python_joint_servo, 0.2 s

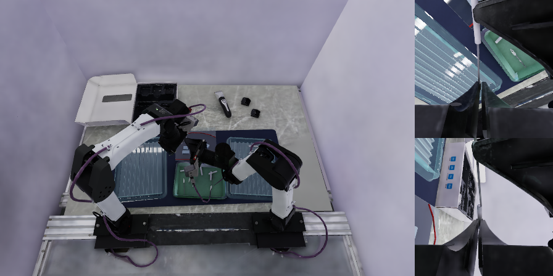R joints 46 109 34 71 -20 -88, 303 58 141, 39 92 -7, 8 4 100, 4. L joints -39 96 83 -65 0 1, 252 113 153, 17 -13 -98, -62 -78 -1, 4. Camera -177 2 965, 52 -3 -86, -2 -100 3
right.servo_j([0.809, 1.907, 0.593, 1.232, -0.347, -1.536])
right.gripper.move(0.004)
left.servo_j([-0.682, 1.678, 1.455, -1.134, -0.002, 0.019])
left.gripper.move(0.004)

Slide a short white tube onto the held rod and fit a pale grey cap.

right.servo_j([0.789, 1.904, 0.595, 1.228, -0.341, -1.535])
right.gripper.move(0.000)
left.servo_j([-0.682, 1.677, 1.454, -1.128, 0.000, 0.018])
left.gripper.move(0.000)
